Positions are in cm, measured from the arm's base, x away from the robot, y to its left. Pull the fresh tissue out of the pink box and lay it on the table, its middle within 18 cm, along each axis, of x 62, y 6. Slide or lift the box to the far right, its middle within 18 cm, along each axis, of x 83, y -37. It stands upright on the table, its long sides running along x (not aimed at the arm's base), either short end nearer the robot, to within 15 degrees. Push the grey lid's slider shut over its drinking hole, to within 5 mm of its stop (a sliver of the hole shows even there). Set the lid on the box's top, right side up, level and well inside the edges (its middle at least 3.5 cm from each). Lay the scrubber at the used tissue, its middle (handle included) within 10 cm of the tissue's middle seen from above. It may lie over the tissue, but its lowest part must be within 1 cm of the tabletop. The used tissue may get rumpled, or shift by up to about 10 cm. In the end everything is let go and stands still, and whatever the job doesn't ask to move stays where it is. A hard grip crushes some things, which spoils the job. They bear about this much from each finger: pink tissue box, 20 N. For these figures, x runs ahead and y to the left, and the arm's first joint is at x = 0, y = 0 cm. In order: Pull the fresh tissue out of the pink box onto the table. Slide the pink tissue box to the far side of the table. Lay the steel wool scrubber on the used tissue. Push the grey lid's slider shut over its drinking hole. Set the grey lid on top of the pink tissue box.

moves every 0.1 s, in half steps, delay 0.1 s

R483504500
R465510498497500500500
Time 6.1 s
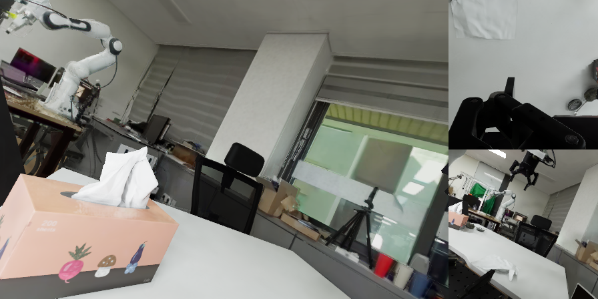C496 R611461370470595508422480441088e637395245

R417522497494500500500
R373530498493500501500
R337540499493500501495
R323548498490500501495
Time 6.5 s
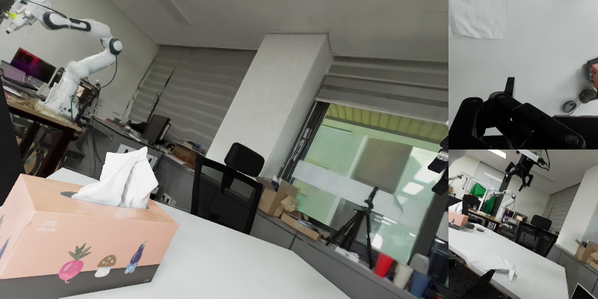C496 R600464368470595504423478440088e636394247

R320550498490500501494
R322550500489502500500
R323550501489502500500
R320550501489502500500
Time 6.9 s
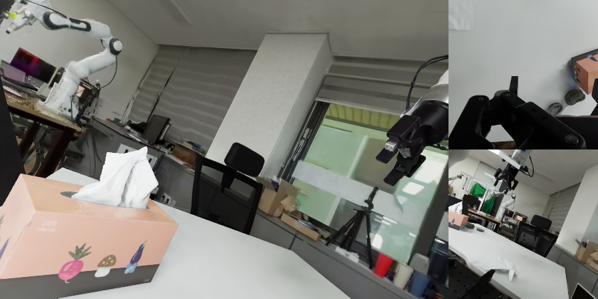C496 R573471367469595499424475440081e633390256

R320548504489502500500
R317544507487502501500
R316542511487502501494
R315544512487502501494
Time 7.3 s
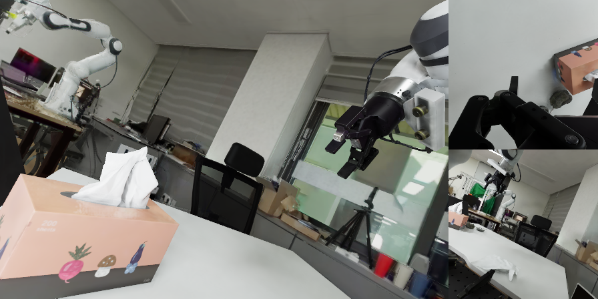C496 R547479364469595494424471441081e625385268

R310544514489502500493
R309546512489500500500
R306546512487500501500
R305546514487500501500
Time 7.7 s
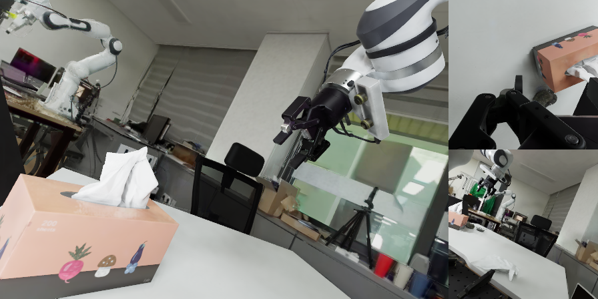C496 R521485363469594488425468442073e612384282

R305548514487502501500
R302548514487502501500
R309546512489502503494
R316542514489502503494
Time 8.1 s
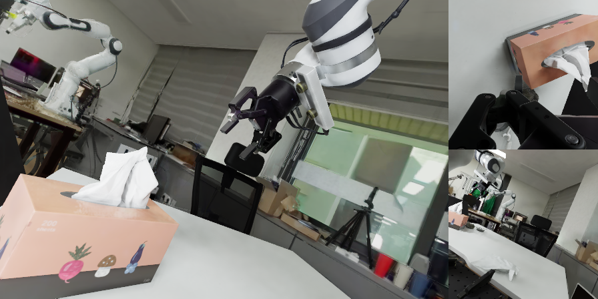C496 R496492362470594483425465444072e595387295

R341534514490502504494
R363528513491502503500
R398516512491502503500
R423508510493502501500
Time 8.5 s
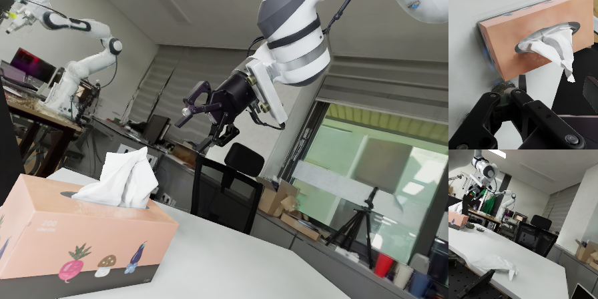C496 R475499362469593479425463445066e581394304

R450498506494502503500
R472492502494502503500
R482488498
R487488496
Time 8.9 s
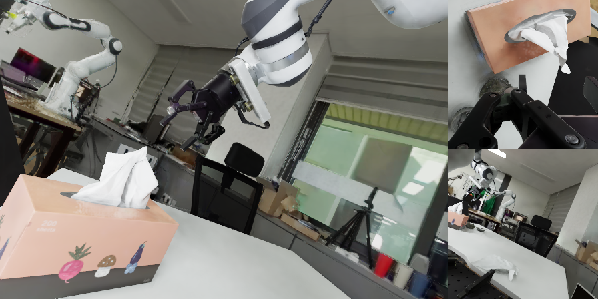C496 R468501364469593479426462445066e576398307

R490488496
R490490496
R492492497
R493496498
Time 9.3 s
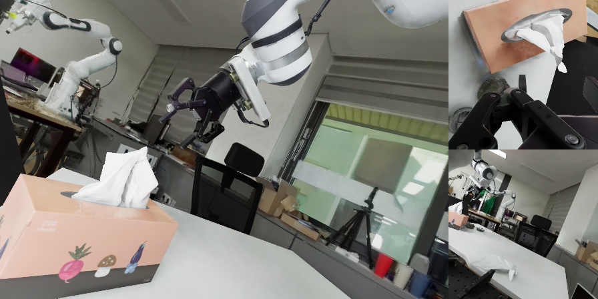C496 R468500363468592478426461446066e576398307

hold
hold
hold
hold
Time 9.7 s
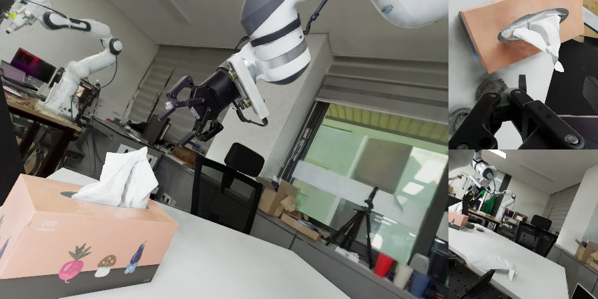C496 R467499363468592477425460446066e575398307

hold
hold
hold
hold
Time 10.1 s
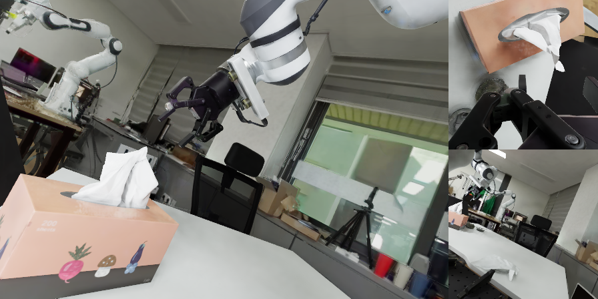C496 R467500363468592477425460447066e575399308

R493508490
R483516483
R469532471
R458548463501498499500
R455564468
R454578475
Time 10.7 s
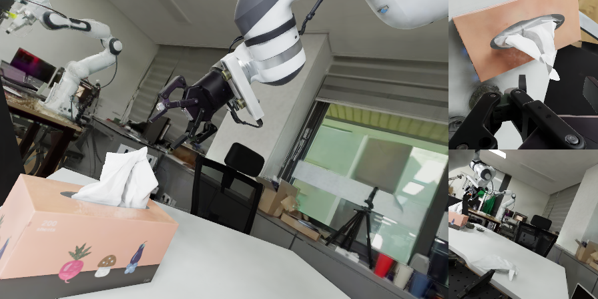C496 R464503358469592475426460446066e573400308

R458582485
R462580489
R469564497506504503500
R475546500506502503500
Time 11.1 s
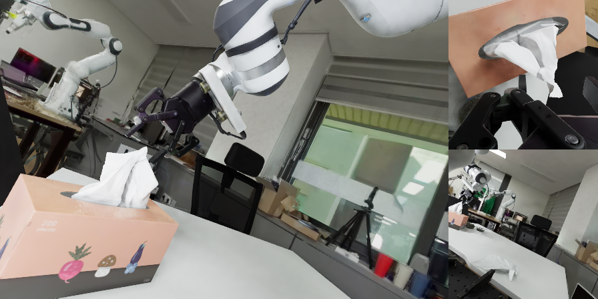C496 R459514354470592474426461446066e569404310

R480526502506502503500
R486510505
R489502505506502503460
R489500505506502503460
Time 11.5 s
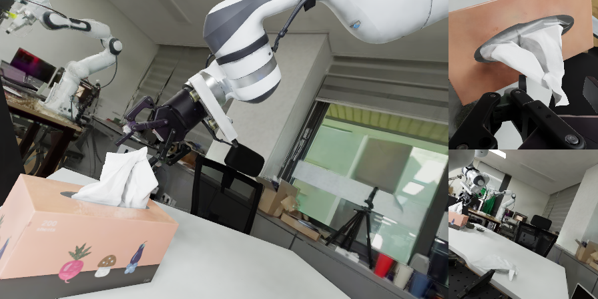C496 R458519354470592475425461446065e566406311

R491502506506502503460
R493504504506502503460
R494504503504500501460
R499506501503500500467
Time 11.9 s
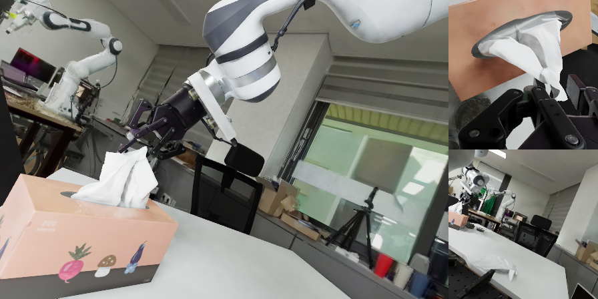C496 R456518354468592476426460446028e566406311

R501504501501500499478
R506502503500500500488
R506502503500500500491
R504500501500500500492
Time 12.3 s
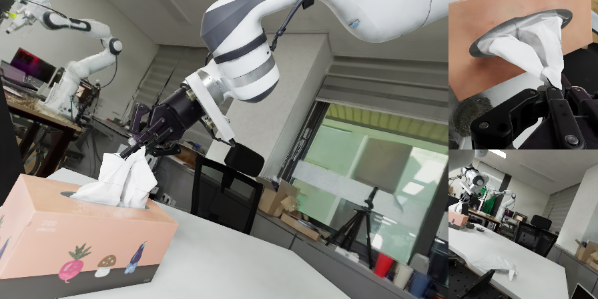C496 R456519354468592477426461446008e566406310

R503500500500500500492
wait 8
R501480499
R501460499
R501406499
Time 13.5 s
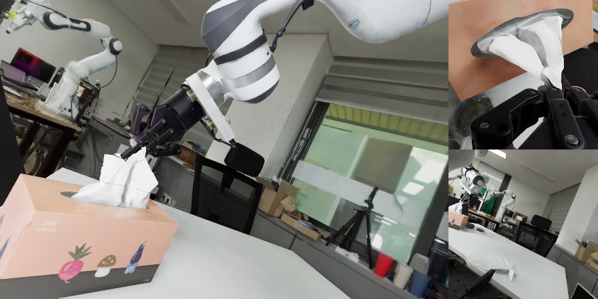C496 R456519354468592477425460446008e566406310

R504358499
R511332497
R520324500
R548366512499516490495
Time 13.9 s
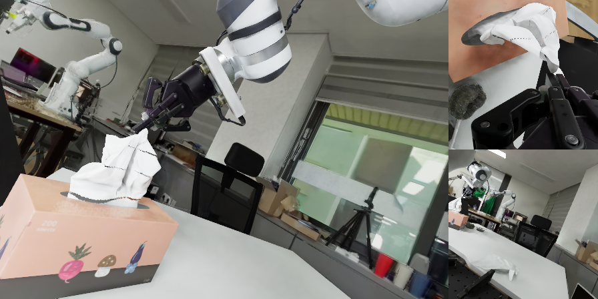C496 R455502354465591476427458446003e570401307

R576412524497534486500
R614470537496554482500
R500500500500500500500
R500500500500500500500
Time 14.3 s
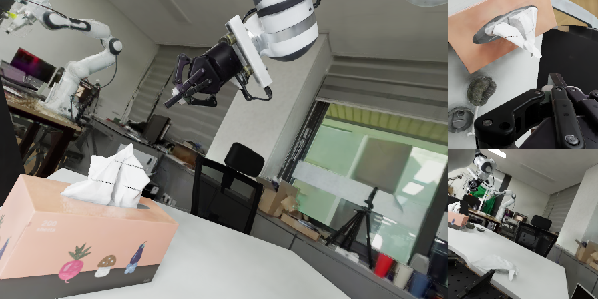C496 R462487358464591480419459458000e577396303

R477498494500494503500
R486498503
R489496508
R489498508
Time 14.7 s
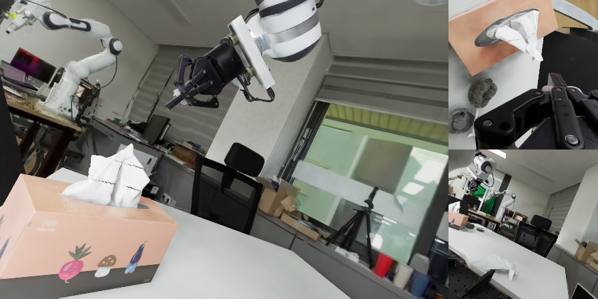C496 R462487357464591479420459456000e578395302

R489498508
R490498507
R491498506
R494500503
hold
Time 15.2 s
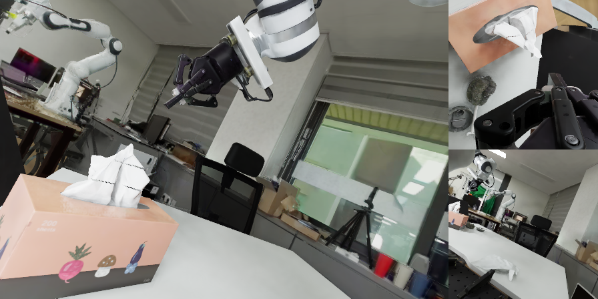C496 R461487358464591480420458456000e578395303

hold
R503500497
R504498496
R506498497
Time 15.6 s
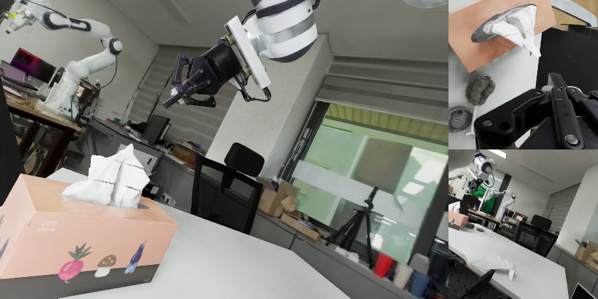C496 R460487358463591479420458457000e577396304

R506498497
R501514496501496499540
R496530493501494499540
R487560490503488497540
R480586488503482497540
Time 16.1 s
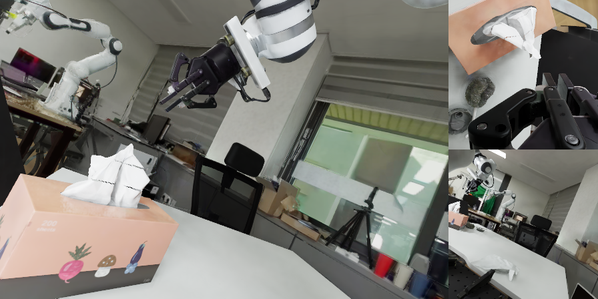C496 R460489357464591478420458457017e576397304

R476602490506480497538
R469608494508478500529
R463604494508484503519
R461598494508488503510
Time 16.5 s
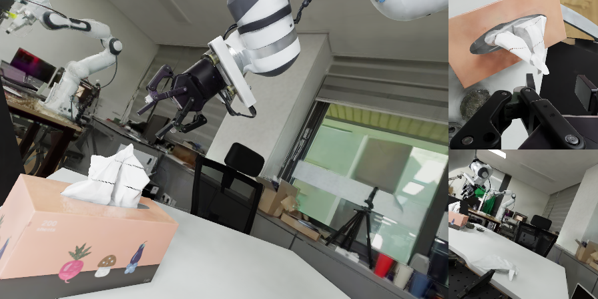C496 R458502354468591475423460451055e571401307

R461590491508492503500
R461582491507494504500
R466564494507496504500
R472548497507496504500
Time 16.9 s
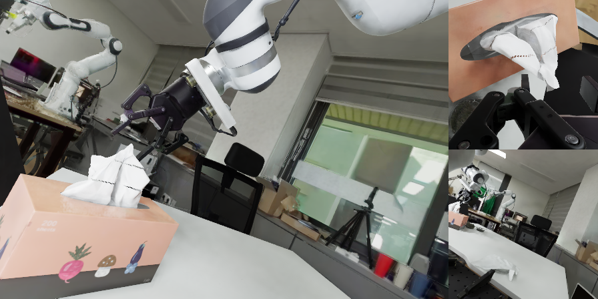C496 R454516352469592475424461448061e566406309

R479526501504498504500
R484512504504498504500
R489504505506498506460
R490502504506498506460
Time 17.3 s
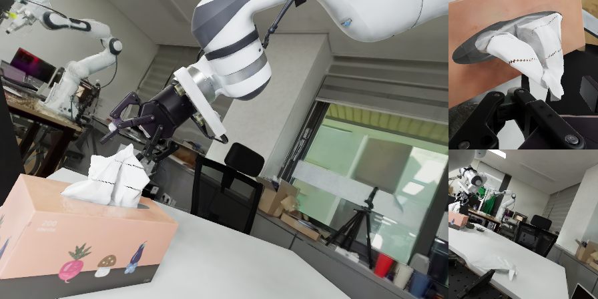C496 R452520351470592475424461448059e563409310

R490502504504498504460
R491502503504498504460
R493504501506498503463
R496504501504498501473
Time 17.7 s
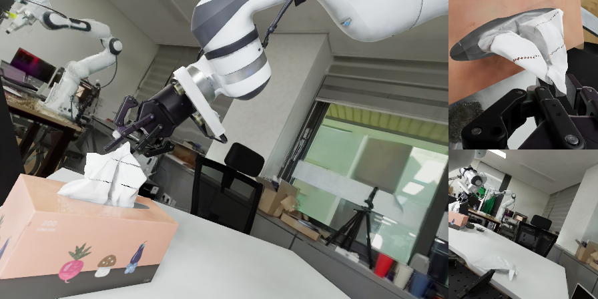C496 R451520351468592476425460448022e563409310

R500504500503498500483
R504504501501498499491
R506502503500500500492
R506502503500500500493
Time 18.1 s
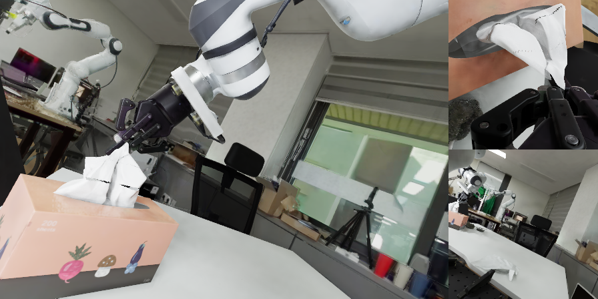C496 R450520351468592477426460446008e563409310

R504502501500500500493
hold
hold
hold
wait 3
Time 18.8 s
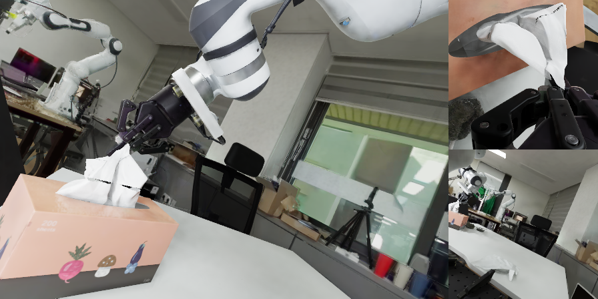C496 R451520352468592477426460446007e562409310

hold
hold
hold
hold
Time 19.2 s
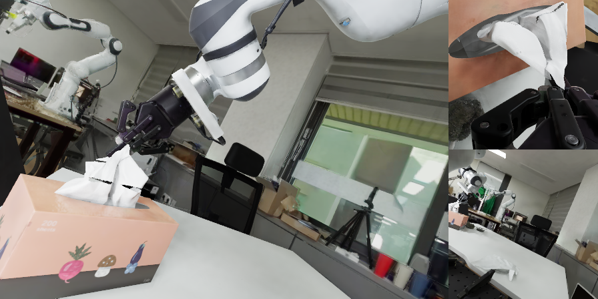C496 R451521352468592477425460446007e563409310

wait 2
R503476503
R504456504
R511404512
R518356519
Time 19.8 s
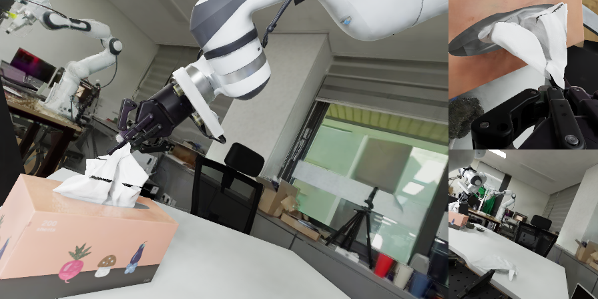C496 R450518352467592477426460446007e564408309

R531328523
R538318528
R565360532499520490493
R587404535497536486493
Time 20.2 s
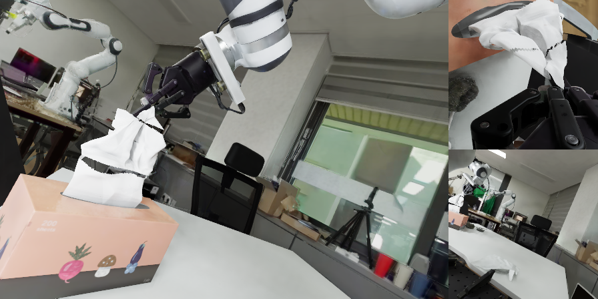C496 R452496355465591477427458446007e570401306

R621466539496558482493
R648508538493570479493
R666530540493580479493
R673536538495584480494
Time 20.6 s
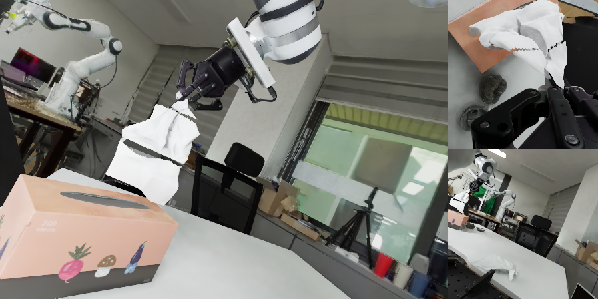C496 R466489362465592484413461469007e579394302

R675538537496586482493
R673538535496586482494
R672546537497584483494
R670552538497582483493
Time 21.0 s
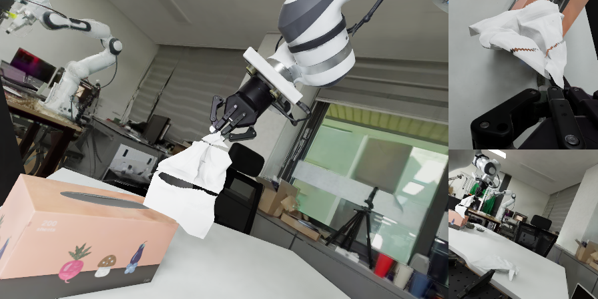C496 R489496369468595495405469509007e589389297

R670562544497580483493
R669570548496580484494
R667578552497578486494
R665584555497576486493
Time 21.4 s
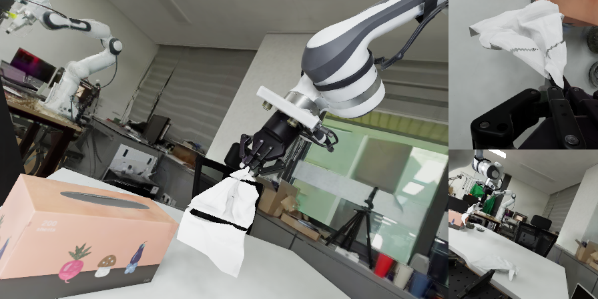C496 R514507377476597504414476546007e596387296

R663588557497576486494
R659590558497576486494
R639594560499568487494
R622598563499562487494
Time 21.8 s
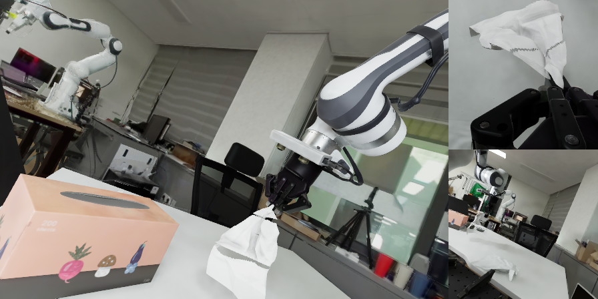C496 R538520384484598510436482575007e598387299

R595600561499542490494
R577604562500528492494
R560606562500518494494
R550608563499510496494
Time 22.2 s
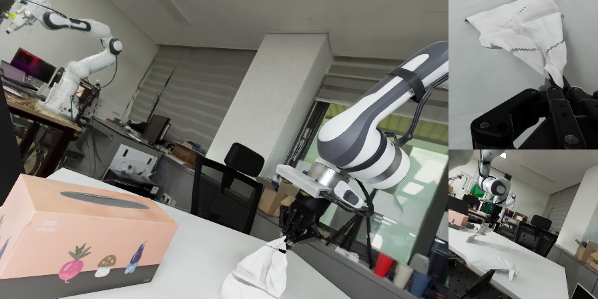C496 R554534391491599512453485587007e593391306

R539604563499506499494
R531600564499506499494
R519580557
R508562548
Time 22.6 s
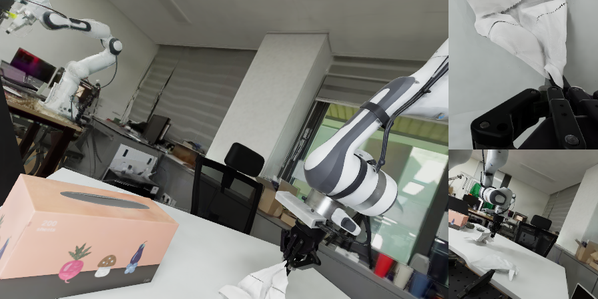C496 R563548397493599512456486589007e588397317

R495538535
R487520527
R484508521500500503540
R486506517500500503540
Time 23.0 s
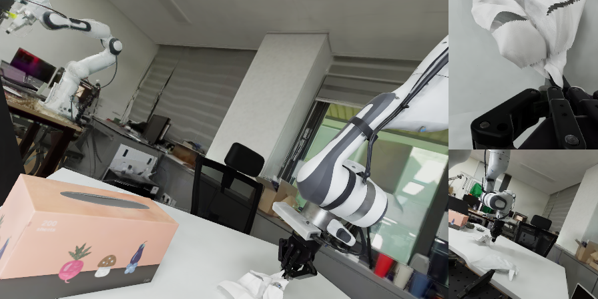C496 R565553400494599513457486589007e586401323

R487508515500500503540
R491508514499500501540
R494506511499500501532
R498502507499500501523
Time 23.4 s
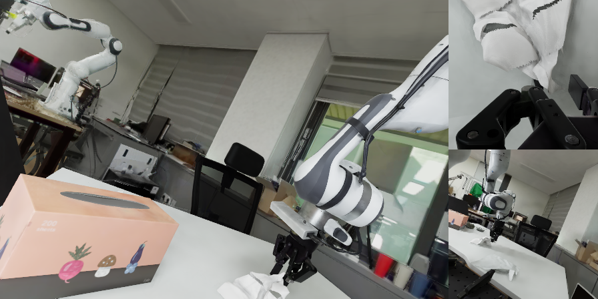C496 R564554401493599513457486589042e586402324

R499500501499500501513
hold
R500496494
R500496494
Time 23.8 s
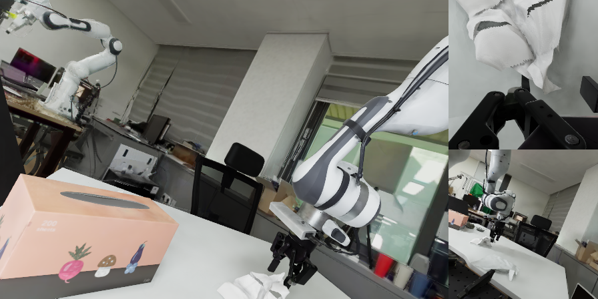C496 R563554402493599513457485589060e585403325

R500496494
R500496494
R500496494
R500496494
R500496497
R500496497
R500496497
R500496497
R500496497
